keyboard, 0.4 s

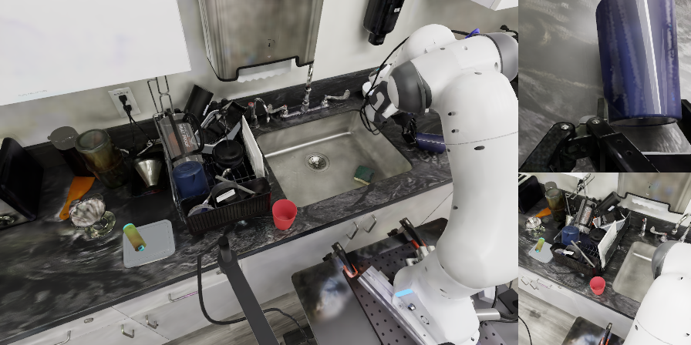R 635 778 793, 63 73 -27, -39 0 -92, 62. Camera 810, 0 78 63, 100 0 0

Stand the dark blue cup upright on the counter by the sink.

> d1 r1 w2 z26
